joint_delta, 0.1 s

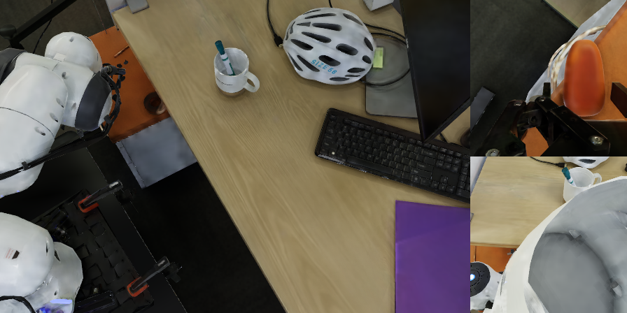R joints 42 95 17 -70 -28 169 123, 292 552 -197, -8 21 -97, 84 54 5, 70. Camera 235 -329 1167, 21 30 -93, 82 -57 0

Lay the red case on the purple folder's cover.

R516524490539502500503501
